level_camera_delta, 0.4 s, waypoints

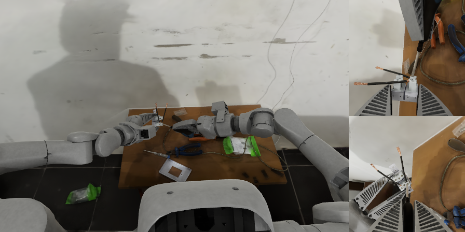R -11 759 612, -84 45 31, 50 86 9, 18. L -105 771 659, 42 54 72, 6 78 -62, 47. Camera 917, -2 75 67, 100 3 0

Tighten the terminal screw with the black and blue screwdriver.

R559506467521493492482 L498501501500499500458
